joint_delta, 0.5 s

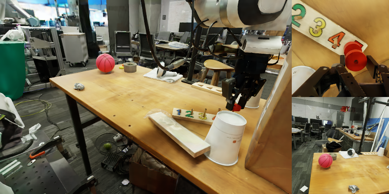R joints -24 31 -4 -91 1 122 93, 616 -315 74, 0 0 -100, 86 -51 0, 36. Camera 130 -370 291, 67 60 -45, 68 -73 4

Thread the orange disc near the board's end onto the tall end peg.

R501500500495500507500479
